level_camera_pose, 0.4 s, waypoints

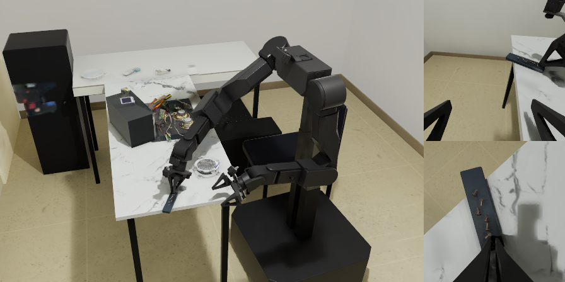R -160 1185 1368, -24 88 -41, -86 0 50, 6. L 29 1138 1280, -88 35 -31, -34 -2 94, 99. Camera 1213, 0 56 83, 100 0 0
R460796592476588459414500550006 L507785570412535469466498594099

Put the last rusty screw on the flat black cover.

R460796592476588459413500550000 L507785569
